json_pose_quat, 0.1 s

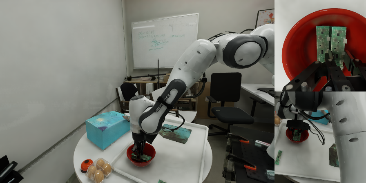R 627 216 46, 0 0 -100, -3 100 0, 26. Camera 302 740 590, 50 -82 -27, -86 -51 -5
{"arm": {"position": [0.627, 0.216, 0.046], "rotation": [0.001, -0.014, 1.000, -0.002], "gripper": 0.026}}

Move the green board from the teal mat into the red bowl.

{"arm": {"position": [0.627, 0.216, 0.048], "rotation": [0.000, -0.013, 1.000, -0.002], "gripper": 0.000}}
